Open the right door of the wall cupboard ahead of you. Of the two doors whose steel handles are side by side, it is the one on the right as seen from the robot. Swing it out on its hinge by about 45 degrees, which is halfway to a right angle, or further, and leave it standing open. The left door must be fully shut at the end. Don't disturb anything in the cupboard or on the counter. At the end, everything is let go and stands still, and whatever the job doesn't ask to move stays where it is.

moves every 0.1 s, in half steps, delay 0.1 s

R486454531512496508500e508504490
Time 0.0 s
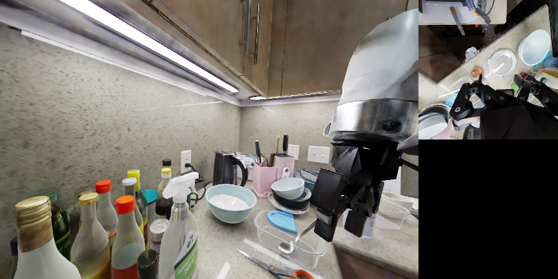C506 R556545303480598493409479466084e639439219

R456328602544486530500e532518463
R443138674590474554500e560540428
R462170646578478546500e556538430
R495266582552486527500e542530443
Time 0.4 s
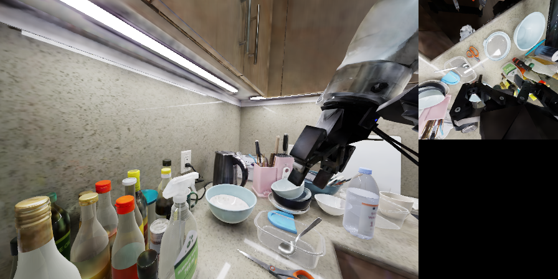C506 R548520319464592515415474455084e642441216

R534174573577484530500e552546429
R533256555563486519500e533532451
R583100552597488530500e548552432
R576200526573492521500e535540449
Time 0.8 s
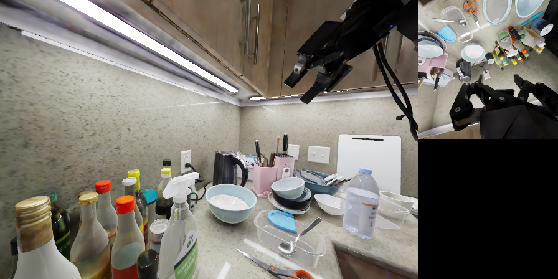C506 R549475331447573542423478440084e650447207

R561302509547494511500e522528465
R589266487559498511500e525536461
R593272487561500509500e518530468
R579316489548500505500e512522477
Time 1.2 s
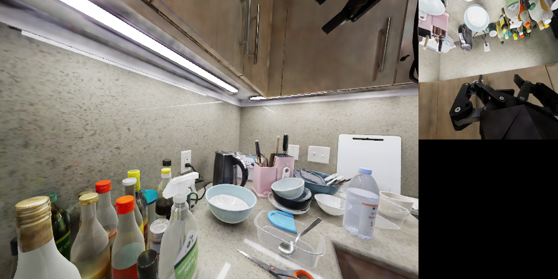C506 R559435332438549562426490434084e655453200

R553396490526500499500
R522464500511500496500
R508496511505500493500
R505500513503502493500
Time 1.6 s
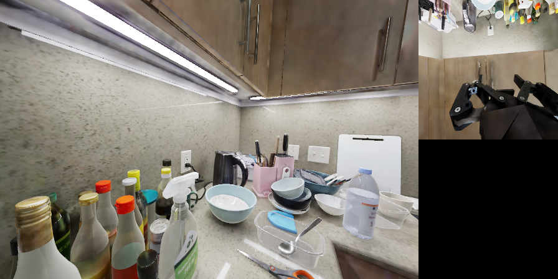C506 R567417328436536568426497433084e658456197

R505500513503502493500
R504498511501502494500
R503496507
R500494502
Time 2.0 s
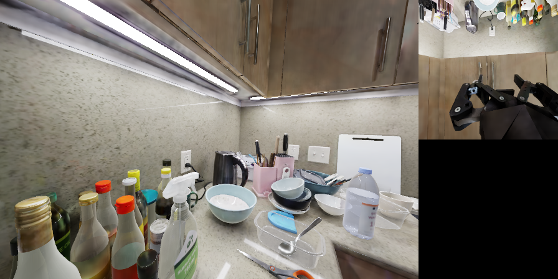C506 R568417330438537569426499433084e657456197

R500494498
R499498496
hold
hold
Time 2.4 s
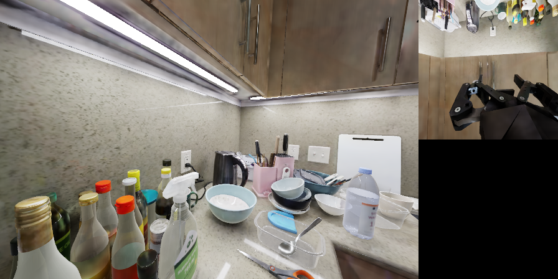C506 R568417330438538569426500433084e656455197

hold
hold
hold
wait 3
R496500523500498502462
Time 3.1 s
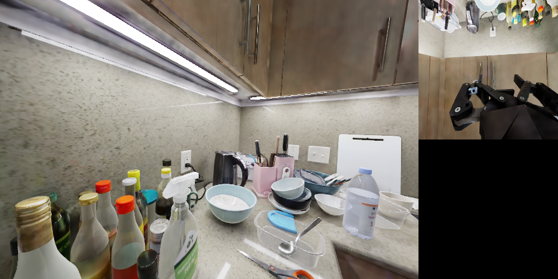C506 R568417330438538569426500433084e656455197

R492500546500498502462
R483498593500496502464
R472494633502494502474
R455490661503492504484
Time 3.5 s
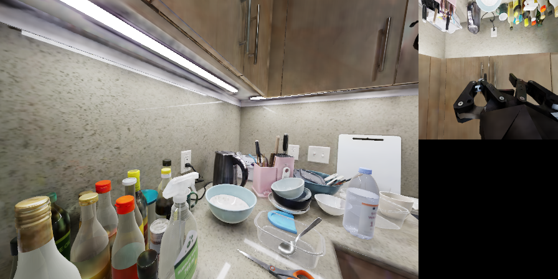C506 R568418336439539569425501434058e655452201

R439488672501488504493
R422486671501488504500
R414482669503490504500
R407478656503492506500
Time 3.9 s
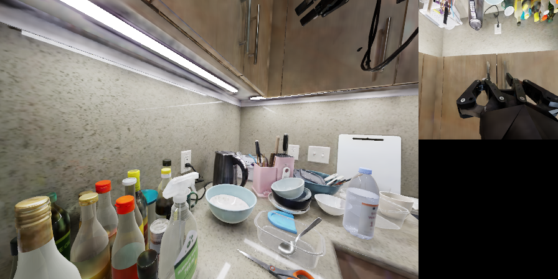C506 R562419359437540567427500431046e649442219

R403476646503494506500
R410476625505496505500
R414474608505498505500
R430474580505498505500
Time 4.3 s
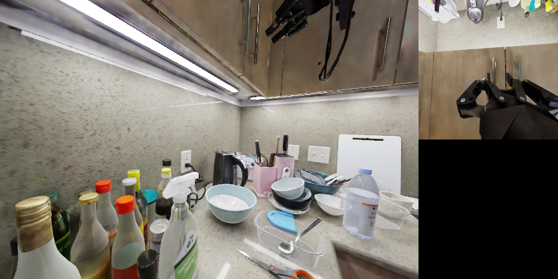C506 R550419379436540565429500430046e639436237

R444474559505498505500
R463476540505498505500
R476478523505498505500
R486480513503498506500
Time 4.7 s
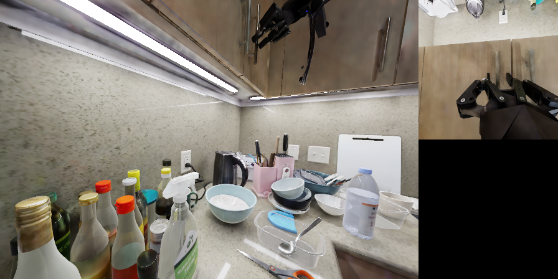C506 R543419387436540566428501430046e631435245

R491482506503496506500
R492484501503496506500
R492488501503496506500
R490490500501496506500
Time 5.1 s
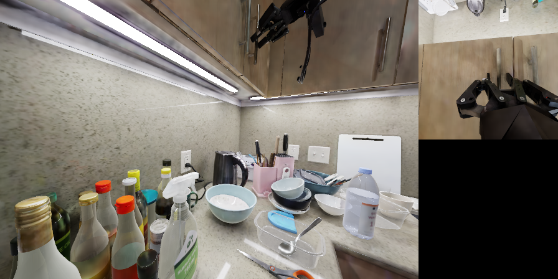C506 R543417388436539566429501430046e630435247

R492492501
R494494503
R496496503
hold
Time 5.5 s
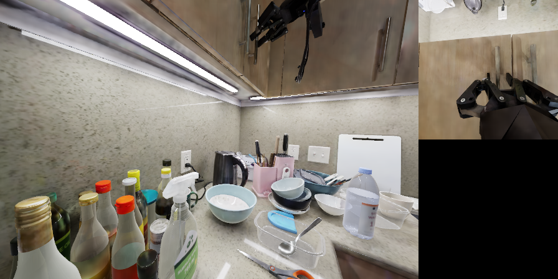C506 R542416388434538565430500429046e630435247

hold
hold
hold
hold
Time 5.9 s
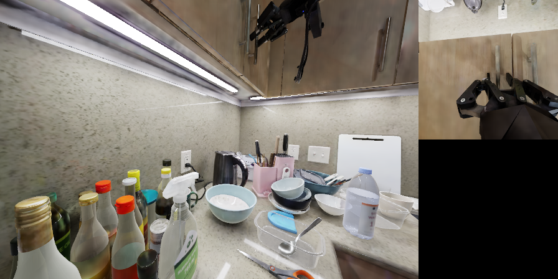C506 R541416388434538565430500429046e630435247

hold
R502502500500500500460
R502502500500500500460
R502502500500500500460
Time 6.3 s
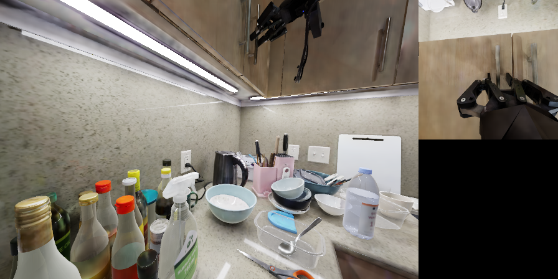C506 R541416389434538565430500429039e630435247

R502502500500500500466
R500502500500500500476
R500502500500500500486
R500502500500500500487
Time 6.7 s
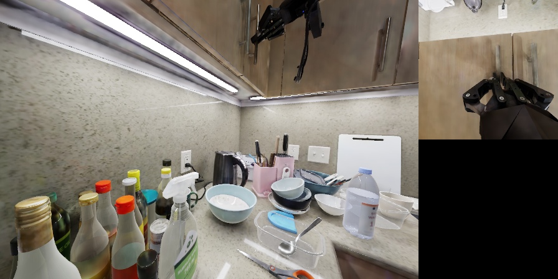C506 R542416389434538565430500429013e630435247

R500502500500500500487
R500502500500500500487
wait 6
R511502494
R522502488500498500490
R552502474500492500490
R580502459500488500490
R614502448500484498490
R642502443500482498490
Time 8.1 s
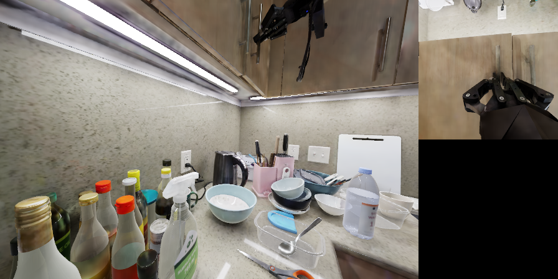C506 R545416387432537563432500426013e633435246

R659502446500482500490
R666502454500484502490
R667502467500484502490
R665502477500484502490
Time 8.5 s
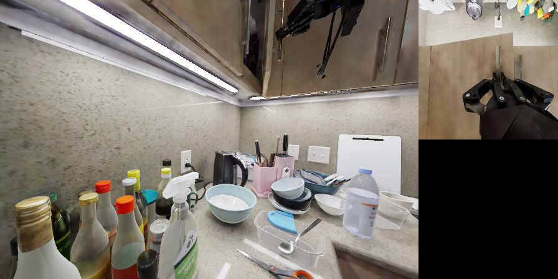C506 R563416380426538555441500419013e644437240

R659502492500484502490
R653502502500486502490
R647502513500484500490
R641504522500484498490
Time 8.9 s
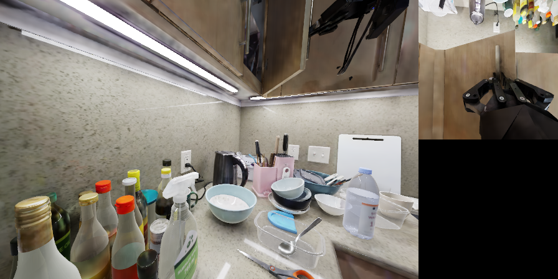C506 R586416377420537547449500414013e654440238

R632504530500484498490
R623504538497484496490
R603504538497486496490
R584504535497490494490
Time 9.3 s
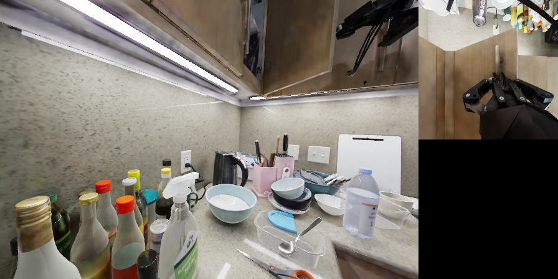C506 R606416381415534540457500409013e659442244

R554504526497494493490
R532504520497498493490
R515504513497500493490
R508504509497502493490
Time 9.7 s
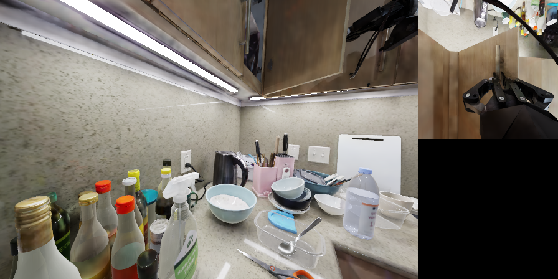C506 R615416384413534536462501407013e660443251

R503504507497504494490
R503504507497504494490
R503504507497504496490
R503504507497504496490
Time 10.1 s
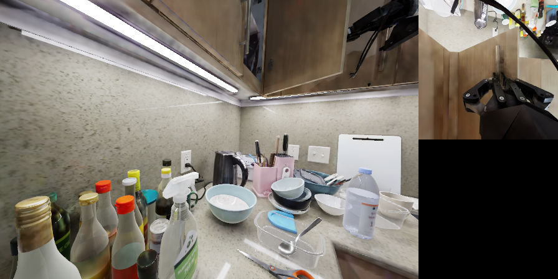C506 R615416384413535535462501407013e659442252

R503504507497504496490
R503504507497504496490
R505502503497504496540
R506500499497504496540
R521500492497504496540
R536504485495504497540
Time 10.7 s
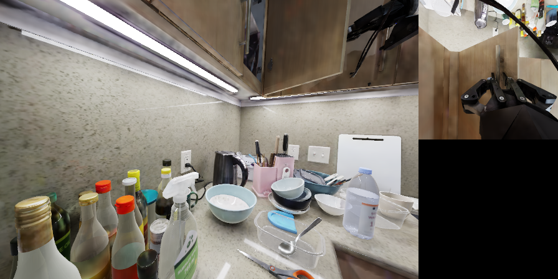C506 R615415384414535536462501407027e659442252

R562508472495502497540
R582512460493502497540
R589514455493500497535
R589516453493498497526
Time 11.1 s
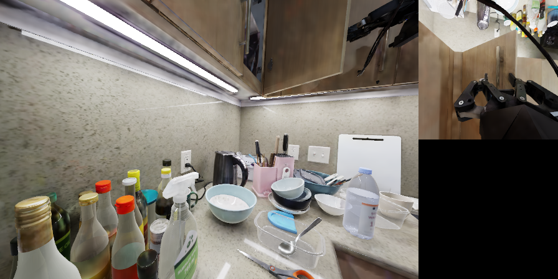C506 R622414382415535538460502408063e660443250

R568516461493496497517
R549518468493496497508
R528518478493498497500
R515518485495498495500
